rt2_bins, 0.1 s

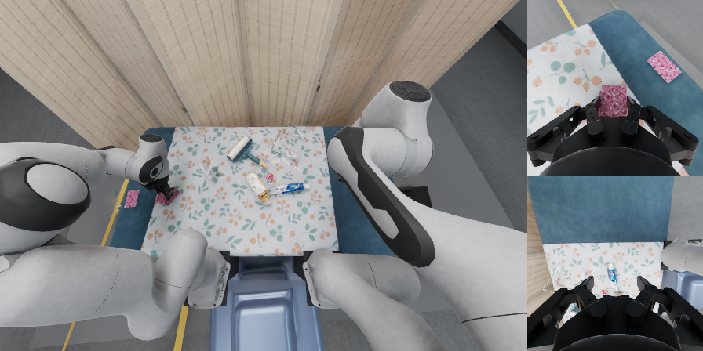R 335 -254 304, 1 1 -100, -100 4 -1, 85. L 316 499 45, -38 26 -89, 55 83 1, 52. Camera 69 6 868, 38 1 -92, 0 -100 -1

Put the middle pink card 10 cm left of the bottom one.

0 128 128 128 128 128 128 0 128 135 130 129 128 141 178
